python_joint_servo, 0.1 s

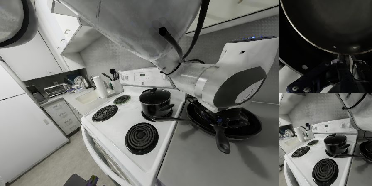R joints -42 23 -1 -109 8 142 147, 502 -450 47, 17 -5 -98, -28 -96 1, 11. Camera 160 -277 401, 81 42 -41, 36 -91 -21
arm.servo_j([-0.729, 0.403, -0.020, -1.894, 0.139, 2.481, 2.559])
arm.gripper.move(0.011)

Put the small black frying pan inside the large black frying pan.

arm.servo_j([-0.732, 0.409, -0.019, -1.884, 0.145, 2.468, 2.546])
arm.gripper.move(0.050)
